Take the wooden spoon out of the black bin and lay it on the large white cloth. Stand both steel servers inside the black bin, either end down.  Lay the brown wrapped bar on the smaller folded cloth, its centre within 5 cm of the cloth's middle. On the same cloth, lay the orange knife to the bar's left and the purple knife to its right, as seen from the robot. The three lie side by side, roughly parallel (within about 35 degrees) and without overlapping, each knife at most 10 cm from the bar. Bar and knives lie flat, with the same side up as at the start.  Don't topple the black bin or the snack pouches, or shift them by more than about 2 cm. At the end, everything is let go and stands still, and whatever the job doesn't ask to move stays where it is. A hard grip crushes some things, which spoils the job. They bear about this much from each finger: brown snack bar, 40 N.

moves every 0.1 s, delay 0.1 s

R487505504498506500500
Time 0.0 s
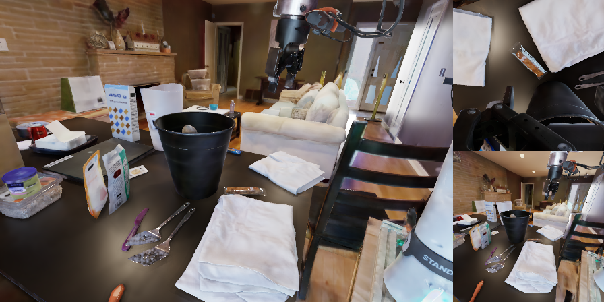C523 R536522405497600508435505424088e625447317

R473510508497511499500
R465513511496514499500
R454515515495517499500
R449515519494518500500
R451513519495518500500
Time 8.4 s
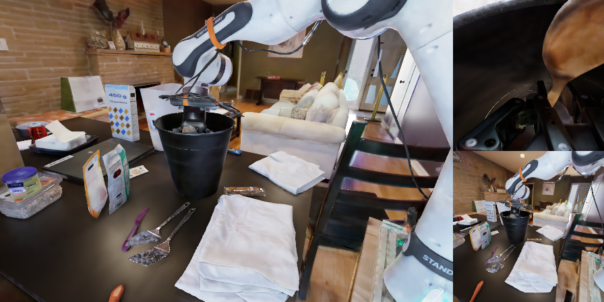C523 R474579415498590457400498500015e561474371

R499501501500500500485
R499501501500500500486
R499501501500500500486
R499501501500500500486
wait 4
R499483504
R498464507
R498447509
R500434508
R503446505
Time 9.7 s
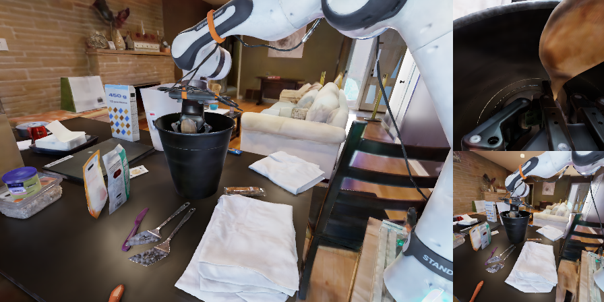C523 R472570417497591458400496499014e562474371

R506463501
R507481499498501497490
R508492497498501497490
R508495497498501497490
R507495498499501497490
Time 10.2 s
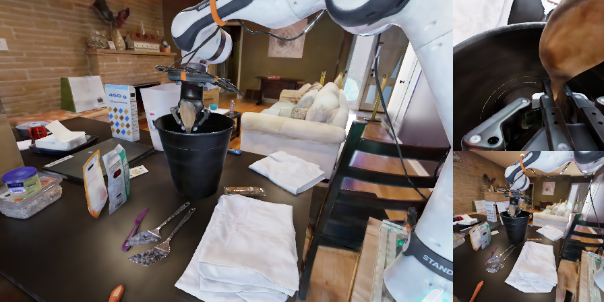C523 R472562418497590457400496499014e563473371

R506495499
R504495500
R503496500
R502498500
hold
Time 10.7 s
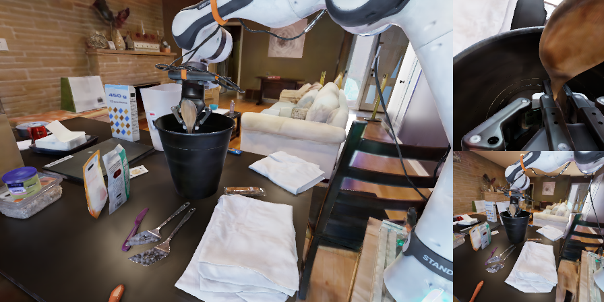C523 R473561418498590456400498500014e563473371

hold
hold
hold
hold
hold
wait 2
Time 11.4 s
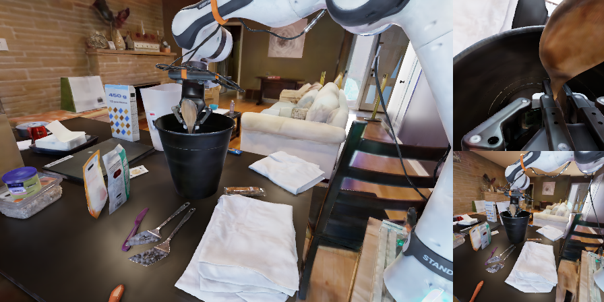C523 R473561418499590457400499500014e563471370

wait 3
R504486499507501498490
R507472499514503496490
R509465496521504495490
R510463493525505495490
R512468489527505496490
R514475487527504496490
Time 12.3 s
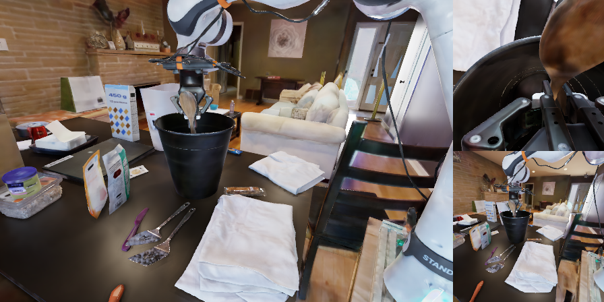C523 R475551418504597475400505503014e566465363

R516481486527504497490
R516484485527504497490
R516487483528503498490
R516487481528503498490
R516489478527503499490
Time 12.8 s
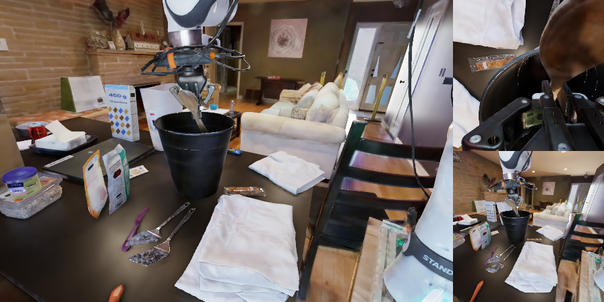C523 R480542412512598513401511512014e576453347

R516490476527502499490
R517493474526503500490
R518496472526503500490
R520500471525504500490
R522503471525505499490
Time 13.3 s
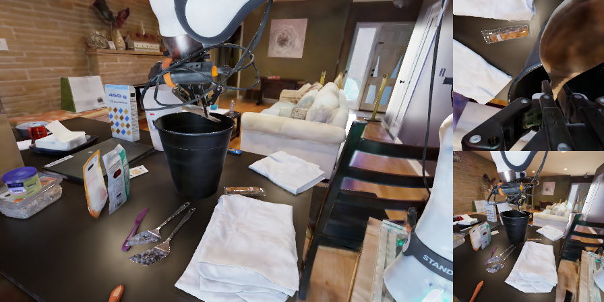C523 R487539402518587545403509520014e585448338

R527508470525507499490
R531512469524509498490
R530520470520510498490
R528526473517510499490
R524527478513510499490
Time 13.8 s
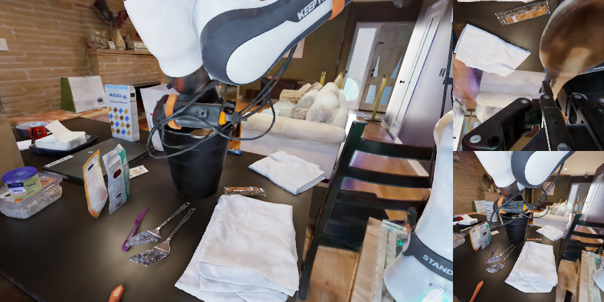C523 R498544391527570566406504533014e588447332

R519533483509509500490
R515539485505508500490
R511542487503508500490
R509546488501507500490
R507548487499506500490
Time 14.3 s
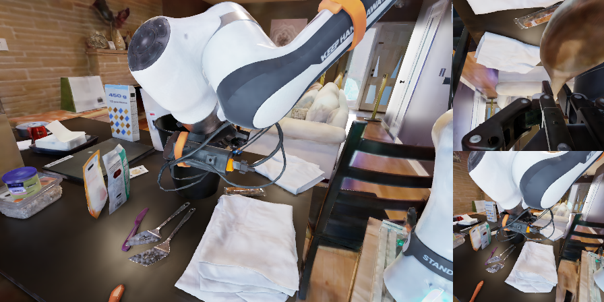C523 R506556385534564569410500544014e584448332

R505549487497505500490
R503552485496504501490
R503553484495504502490
R503553483494504502490
R504553482494503502490
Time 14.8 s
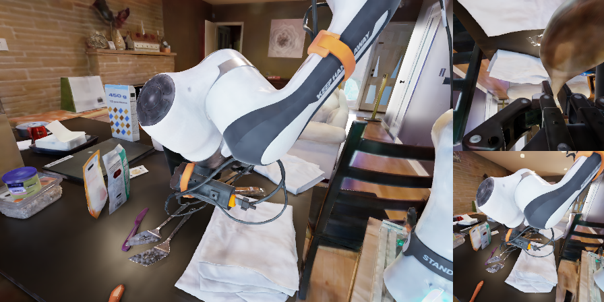C523 R511572381537565567413499549014e577451333

R504554481494503502490
R505553480494503502490
R505553480494502502490
R505554480495502502490
R504552481495501502490
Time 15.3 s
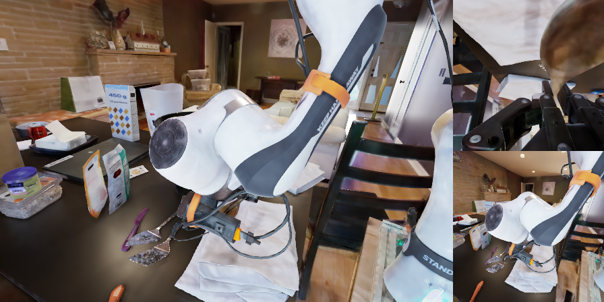C523 R516589375538568563415500552014e570454335

R502551484496501502490
R500547487497500502490
R498543490497500501490
R497537492
R495530494e479514494
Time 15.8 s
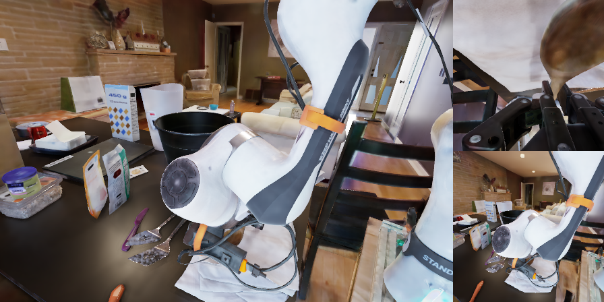C523 R519603371538570561415500553014e563458336

R493525496e481512491
R492522497
R492520496
R492520496
R492518498
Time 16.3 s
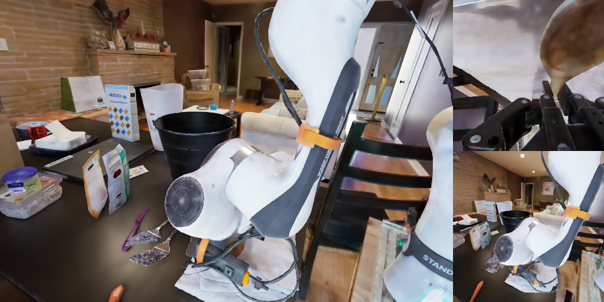C523 R520608370538570561415500552014e559461334

R491518499
R490518499e485511490
R489518499e485511488
R489515499
R490512497
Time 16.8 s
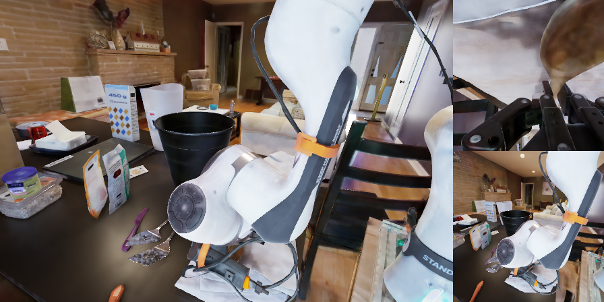C523 R520611370537570561415500552014e557462333

R490510497
R490510498497501501490
R490510498497502501490
R492509498
R495506498
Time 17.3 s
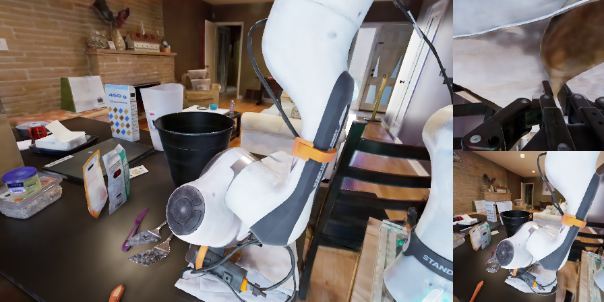C523 R518613370537571560415499553014e556463332

R497504498
hold
hold
R501498501
R501498501
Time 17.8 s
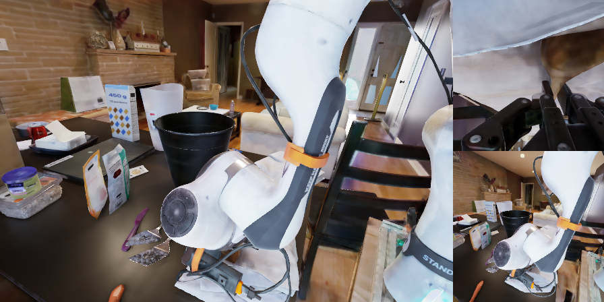C523 R517614369537571559415500553014e554465332

R501498500
R501498500
R501498500
R501498500
R501498500
R501498500
R501498500500500500517
R501498500500500500517
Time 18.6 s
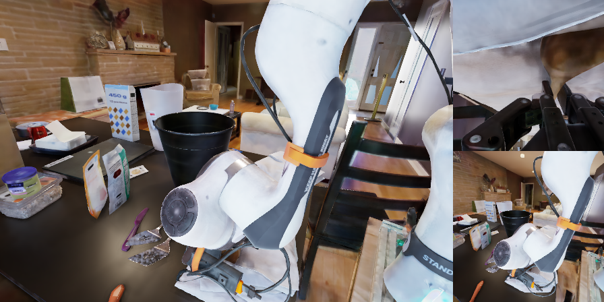C523 R517614369537571559415500553014e554465332

R501498500500500500517
R501498500500500500509
R502498500
R502499500
R503499500
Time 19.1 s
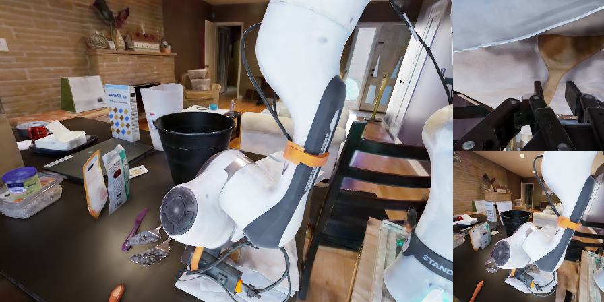C523 R517614369537572559415500553031e555464332

R503500500
R502500500
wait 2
R488486496501499500500
R476471493
R462471495502499499500
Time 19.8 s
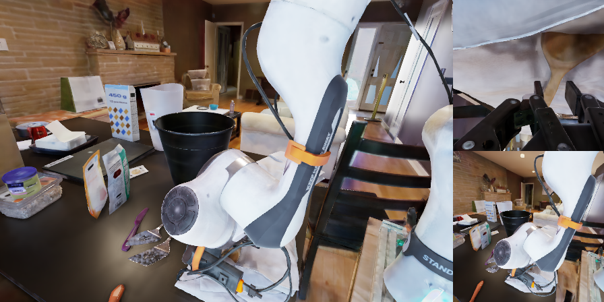C523 R516612369537572559415500553031e555464332

R451475499503498499500
R452486502504498498500
R451497504504499497500e474523487
R450505506505499496500e466531486
R451510506505499496500
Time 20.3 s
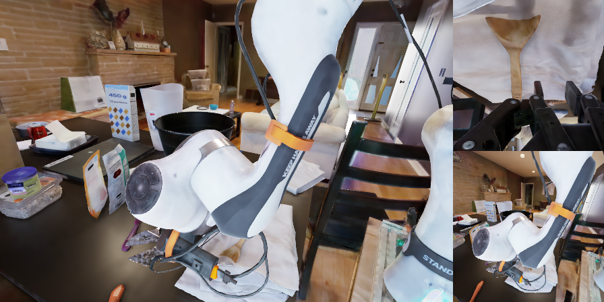C523 R501603369535571561414499550031e555464330

R449510507506499496500
R447507507507499496500
R450505506507499496500
R448503505507499496508
R446502504507499495508
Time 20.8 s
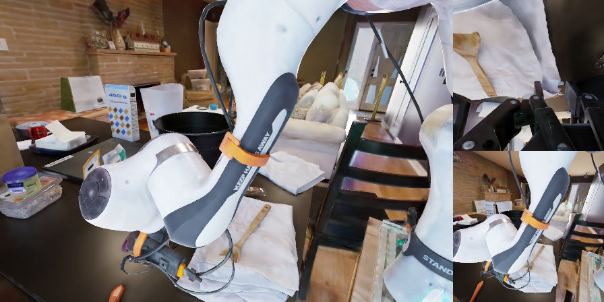C523 R485602371535568565412499548034e547472328

R449502503507499495505
R447504504507499495500e467547484
R448507504507499495500e468551484
R450508505507499496500
R462509503506499496500
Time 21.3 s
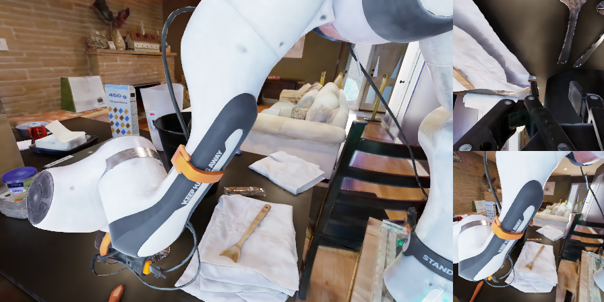C523 R469599373535563569411500546040e539482325

R467510503506499497500
R471509502505500497500
R473507502505500497500
R475506501505500497500
R478507501505500498500
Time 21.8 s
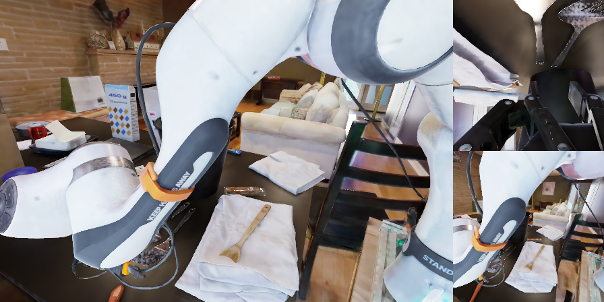C523 R460599374536560571411500545040e535490324

R481508500505500498500
R483508500504500498500
R485508500504500498500
R485507500504500498500
R487507500504500498500
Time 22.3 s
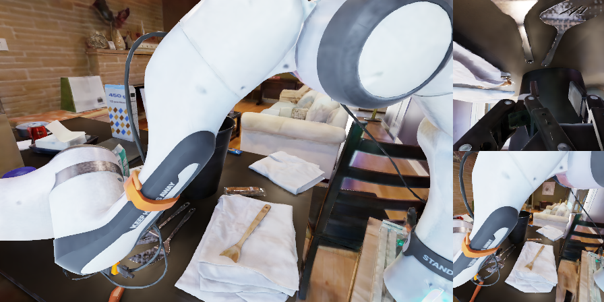C523 R455599374536559572410500544040e532495323

R490507499504500498500
R493508499504501498500
R495508499503501499500
R496508499503501499500
R497508499503501499500
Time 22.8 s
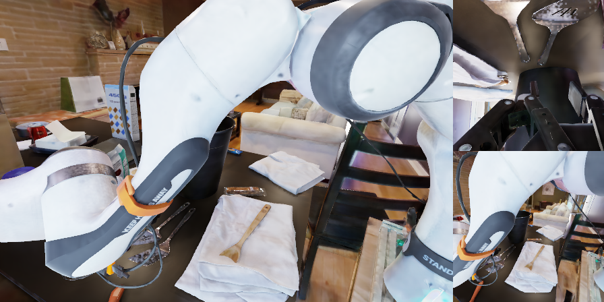C523 R454599374536558573410500544040e531498323

R497507498
R497505498
R497502499
R498500500
R499498501
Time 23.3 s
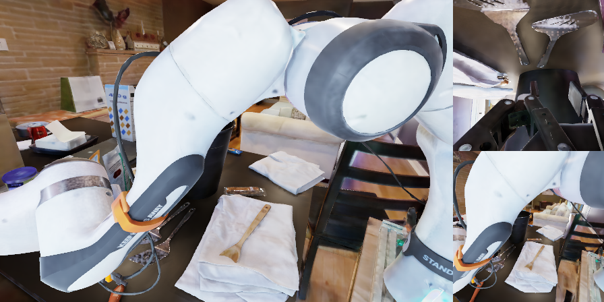C523 R453601374537556574410500544040e530501322

R500498501
R501498501
R502500500
R502500500
R502500500
R502500500
R502500500
R502500500
R505507507493500503500
R507514513487500506500
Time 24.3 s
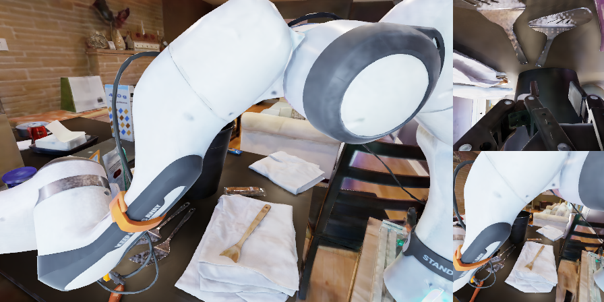C523 R452601374537556574411500545040e530501323

R508520518481500509500
R510521521478500511500
R512521519481500509500
R513520513486499506500
R512520507491498504500
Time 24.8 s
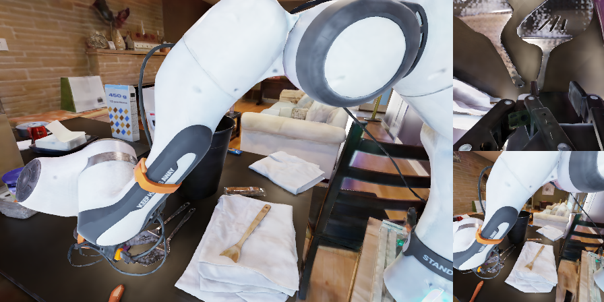C523 R454610384532573560412500547040e532495331

R510520501494498503500
R507515497496498502500
R504512496497498502500
R501511496498498502500
R499511496498499502500
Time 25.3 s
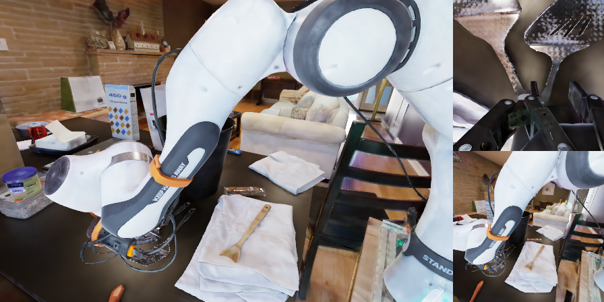C523 R457615385531576558411501546039e533494335

R499512497
R498512497
R498514498
R497516498
R497514498
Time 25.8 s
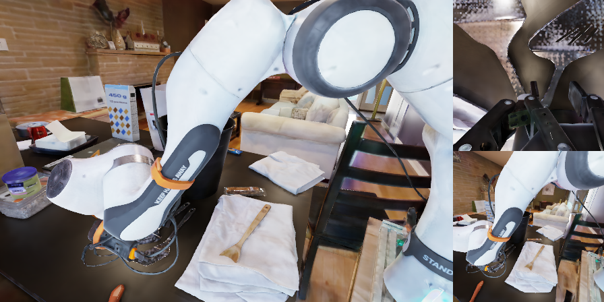C523 R458617385531576557411502546039e533495335

R497512498
R496509498
R495507498499500503500
R495507499499500503500
R495507499
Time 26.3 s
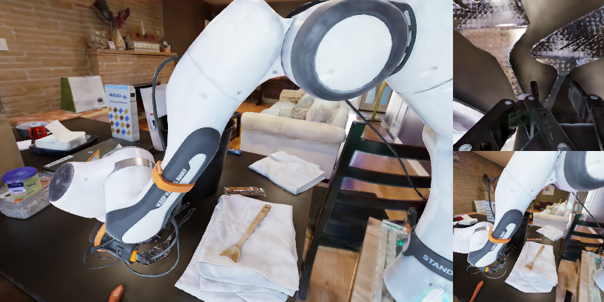C523 R458618385531576557411502545039e532495335

R497506499
R498505499
R499503499
R499503499
R499503499
R499503499
R499503499
R499503499
R499503499
R499503499
R499503499
R499503499
R499503499500499501460
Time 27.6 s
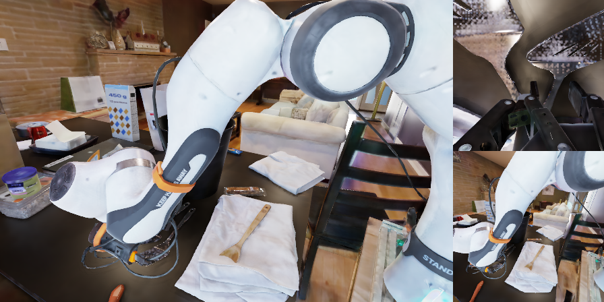C523 R457619385530577557411501546040e532495335

R499503499500499501460
R499503499500499500464
R500504500500500500474
R501504500500500500483
R501504500500500500489
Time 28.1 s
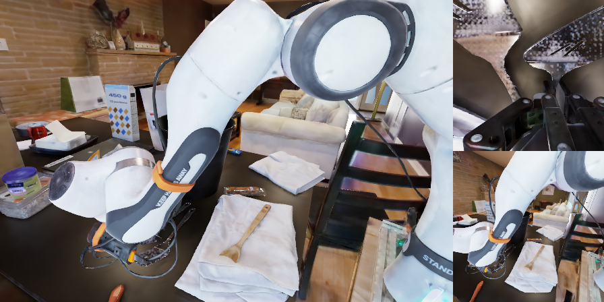C523 R456619384529577557411500546011e532495335

R501504500500500500489
R501504500500500500489
R501504500
R501504500
R501504500
R501504500
R500487495
R499470489
R498454483
R498437480
R502442485
R507454490
